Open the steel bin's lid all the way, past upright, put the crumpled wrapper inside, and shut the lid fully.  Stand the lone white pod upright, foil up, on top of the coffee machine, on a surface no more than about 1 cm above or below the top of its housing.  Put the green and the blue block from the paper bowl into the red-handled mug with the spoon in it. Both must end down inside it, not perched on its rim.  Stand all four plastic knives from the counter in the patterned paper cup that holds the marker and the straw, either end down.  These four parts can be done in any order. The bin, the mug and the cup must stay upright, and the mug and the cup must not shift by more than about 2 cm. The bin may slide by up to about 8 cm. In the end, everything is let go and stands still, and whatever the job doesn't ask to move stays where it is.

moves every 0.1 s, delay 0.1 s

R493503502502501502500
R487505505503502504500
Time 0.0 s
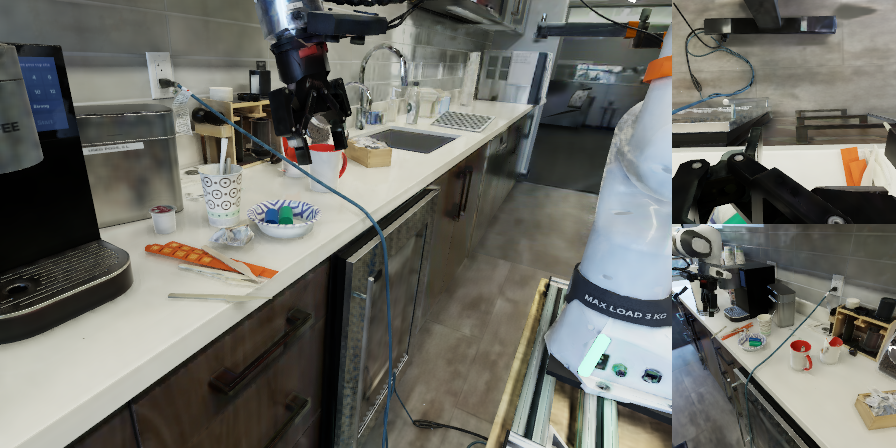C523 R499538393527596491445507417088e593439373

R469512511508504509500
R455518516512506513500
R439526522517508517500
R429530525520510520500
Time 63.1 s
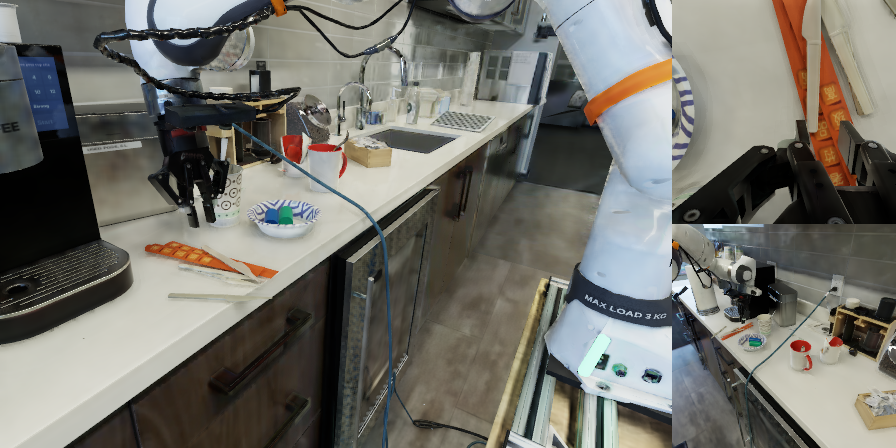C523 R448569403518597485437500422028e550468400

R512498494498504498500
R511497495499503498500
R509496497
R507495499
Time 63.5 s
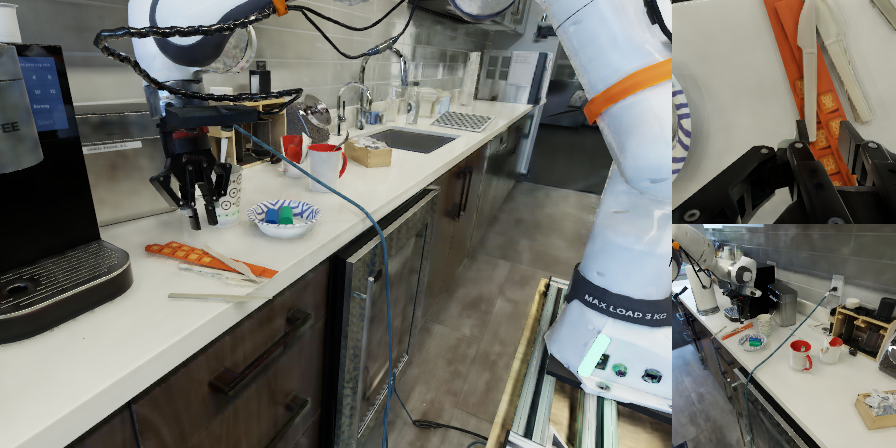C523 R449569401519597483435499424028e551467400

R505495500
R503497500
hold
hold
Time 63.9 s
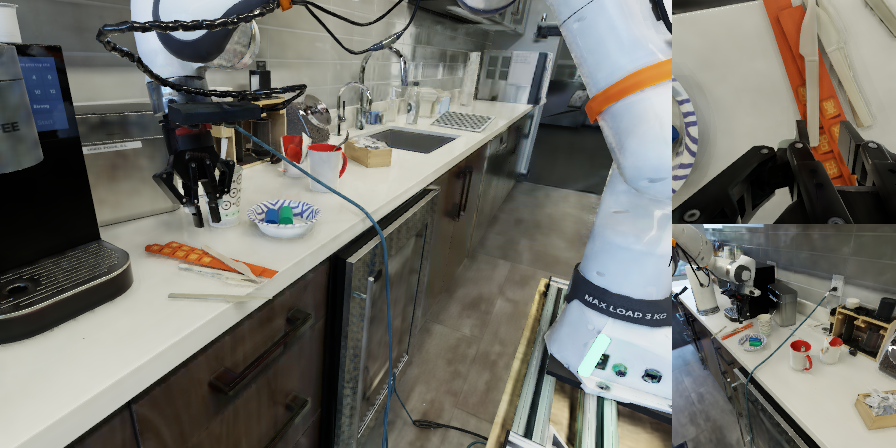C523 R451568401519597483435500424028e552466400

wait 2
R499501501
R499501501
R499501501
R498501501
R498501501
R498501501
R499505500
R500509499
R502518498500497500500
R503526496500496500500
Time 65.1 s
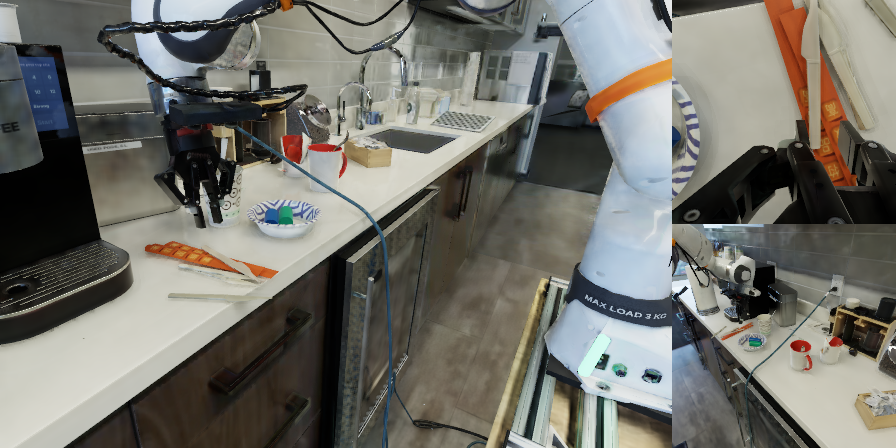C523 R451569401520596483435500424028e552466400

R502530497500496501500
R500532498500495502500
R497528501501496503500
R496524503502496503500
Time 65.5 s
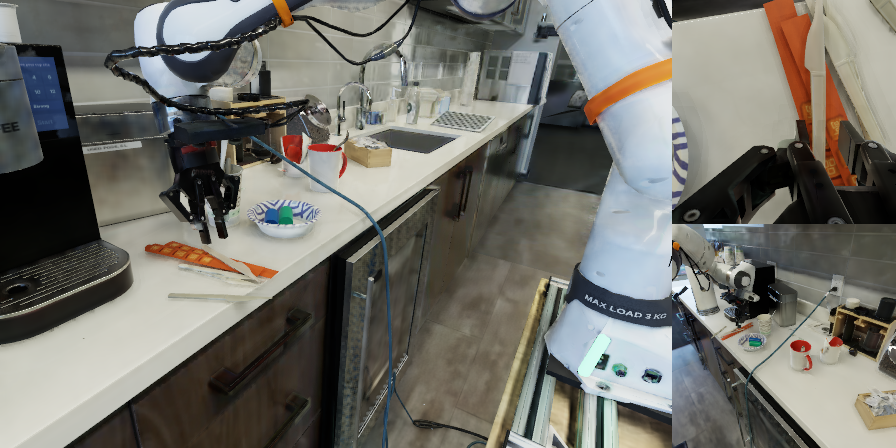C523 R454576399523596481436500423028e551468401

R495519504502496503500
R494516504502497503500
R494513504502497503500
R493512504503497503500
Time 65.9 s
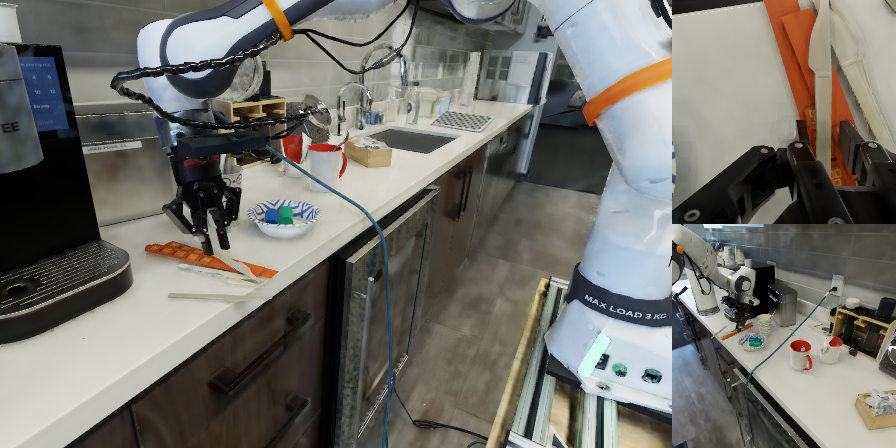C523 R454580399523596481436500423028e550469402

R493510504503497503500
R493508504503497503500
R494507503503497503500
R493506503503497503500
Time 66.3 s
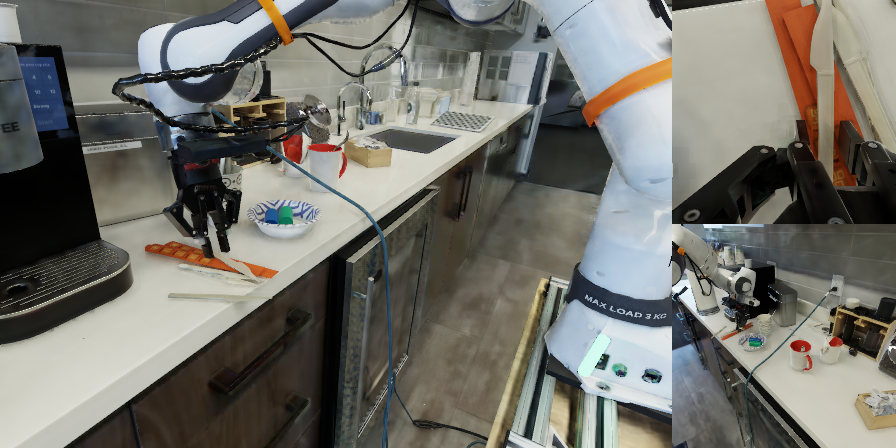C523 R454581399523596481436500423028e550469402

R493506503503497503472
R493506503503497503472
R495506503502497503475
R498506503501498502485
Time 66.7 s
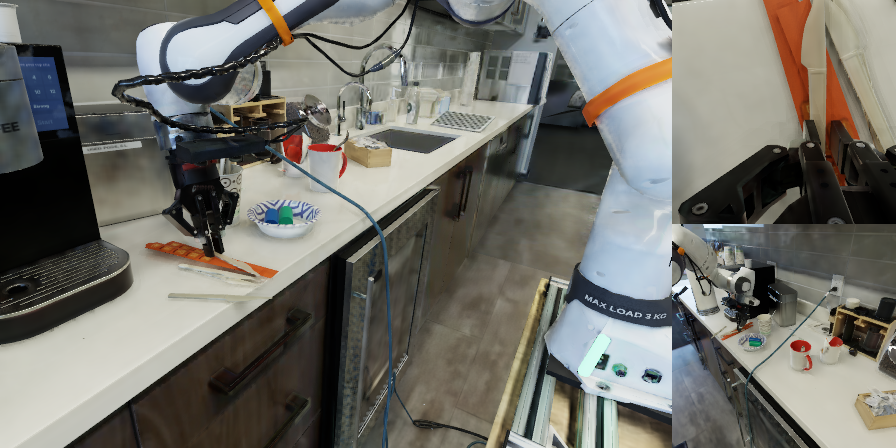C523 R452581399521596483437500422010e549469402

R500506504501499501490
R501506503501500501490
R501506503501500500490
R502506503
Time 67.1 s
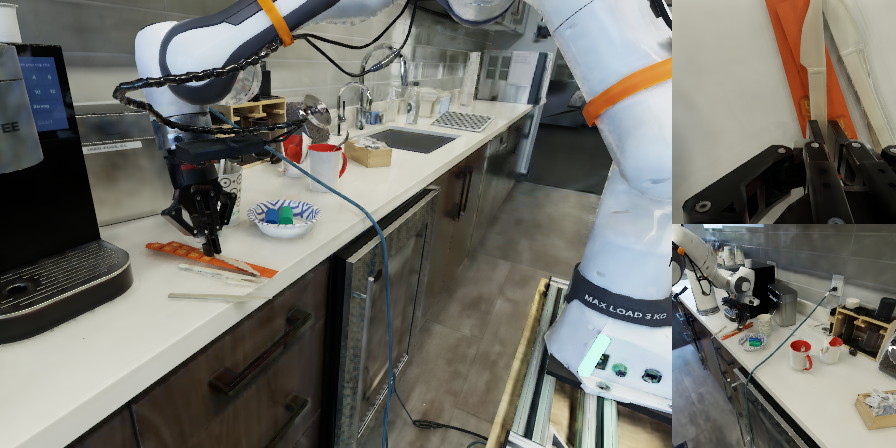C523 R452581399521597484438500422010e549469401

R502506502
R502506502
R502505502
R502505502
R502505502
R502505502
R502505502
R502505502
R502505502
R502505502
R502505502
R502505502
R502505502
R502505502
R502505502
R502505502
R502501502
R502497502
R502485502
R502473502
R501457504502500502490
R501441504503500504490
R501430508507500509490
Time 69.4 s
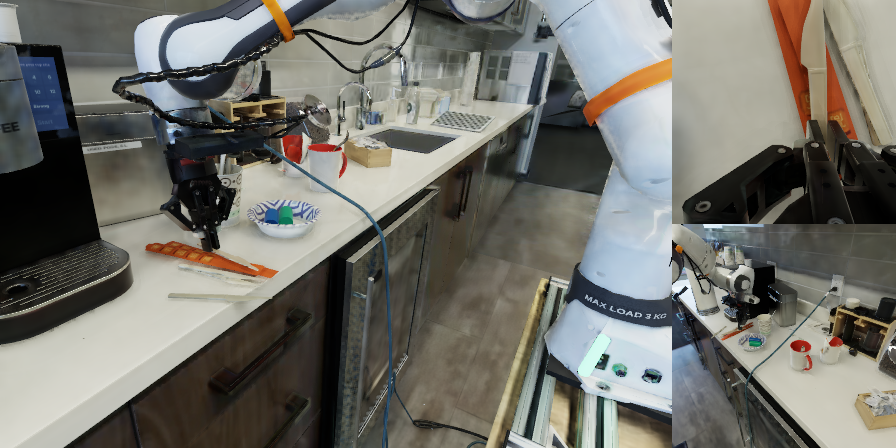C523 R451577400519597485438500422010e551467400

R504424510511501513490
R506424513515501518490
R507427516519501522490
R510430519522502524490
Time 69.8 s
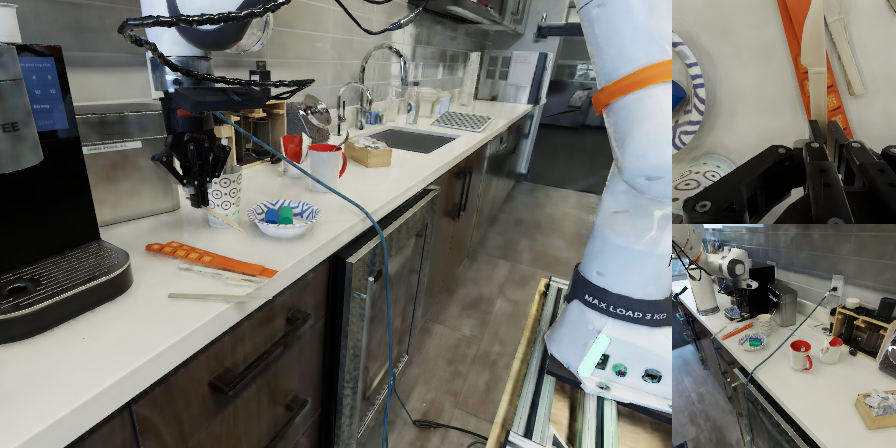C523 R446558405503600496438499421010e559457395

R511433520523503525490
R512436522524504526490
R512437525524504526490
R510440530523505526490
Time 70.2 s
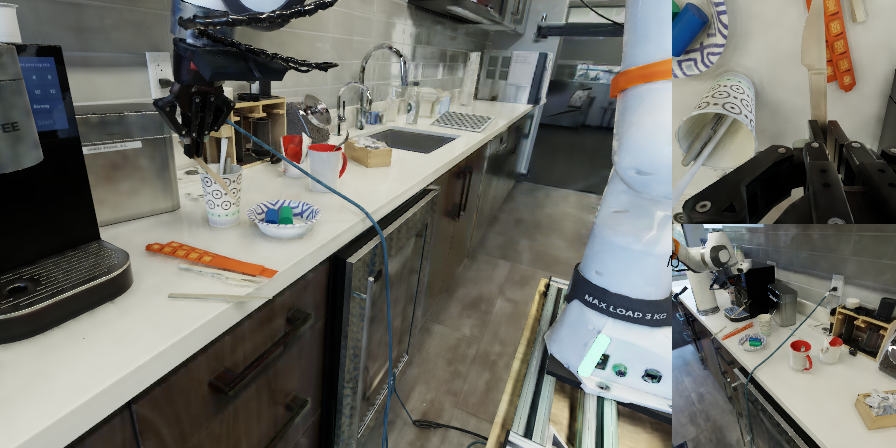C523 R443536413472593522439500421010e575446384

R508442533522505526490
R505448538522505527490
R502453542521504527490
R500468541518504524490
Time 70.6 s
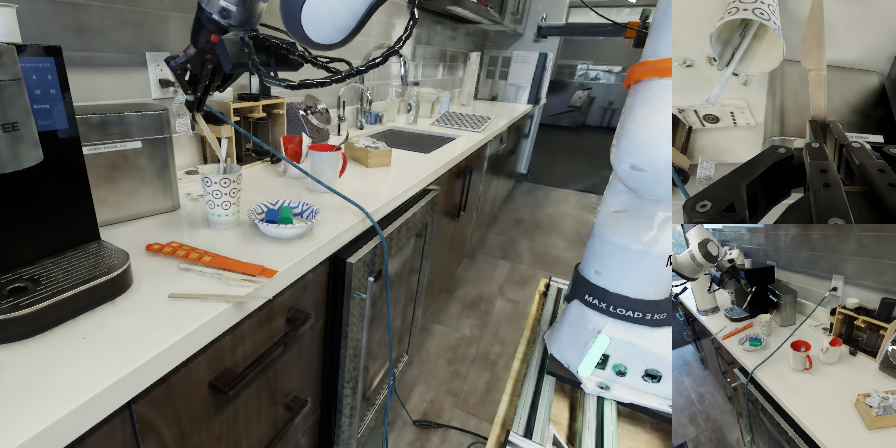C523 R441520424448573544437503422010e584441379

R500480534513503519490
R497487531511503518491
R494489526509503516491
R489492528509503517491
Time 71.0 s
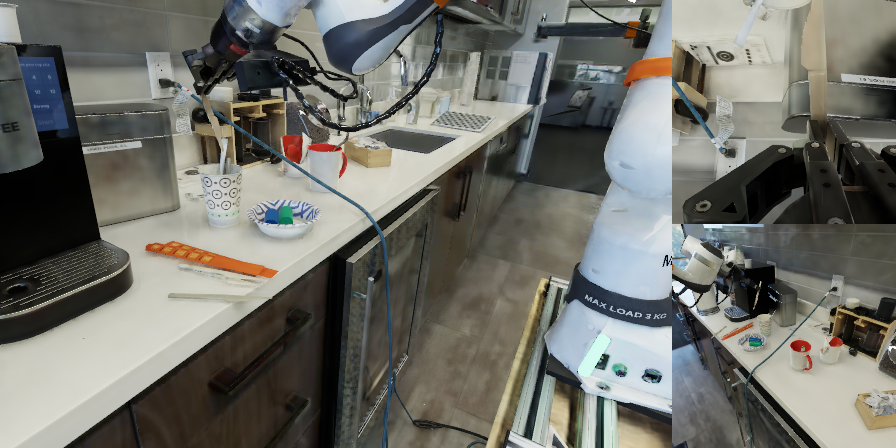C523 R442517434437556555436504423010e586441380

R487492524506502514491
R483494530508503516491
R483495529507503515491
R482495527507503514491
